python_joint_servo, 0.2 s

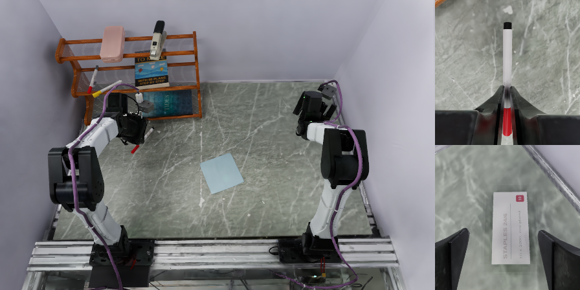R joints -3 118 69 21 27 14, 531 -403 78, 76 -50 -42, -55 -84 0, 83. L joints 1 104 72 -31 14 25, 403 283 76, 44 -24 -87, -45 -89 1, 9. Camera -135 4 952, 50 -1 -86, -1 -100 1
right.servo_j([-0.051, 2.068, 1.198, 0.369, 0.469, 0.246])
right.gripper.move(0.083)
left.servo_j([0.023, 1.816, 1.253, -0.546, 0.238, 0.429])
left.gripper.move(0.009)

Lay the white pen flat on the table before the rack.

left.servo_j([-0.028, 1.747, 1.145, -0.390, 0.073, 0.125])
left.gripper.move(0.000)
